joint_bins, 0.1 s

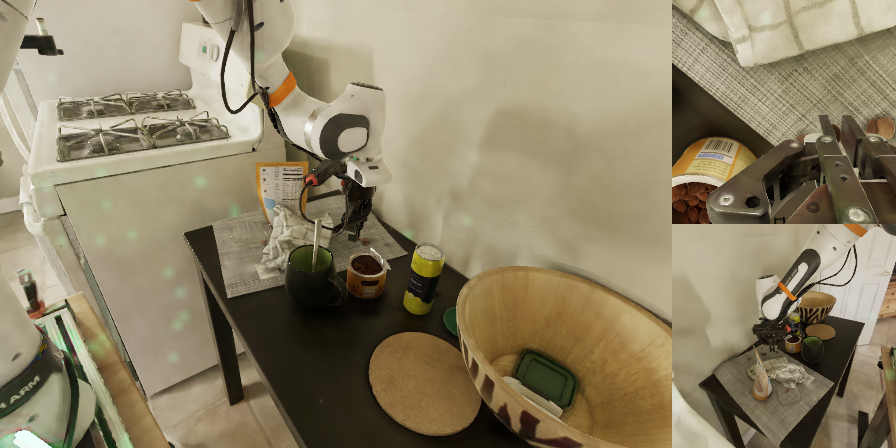R joints 14 36 -12 -108 11 143 63, 635 24 53, 0 0 -100, 92 38 1, 14. Camera 105 -426 519, 61 59 -53, 72 -70 5

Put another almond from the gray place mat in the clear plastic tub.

131 120 129 119 126 131 125 0
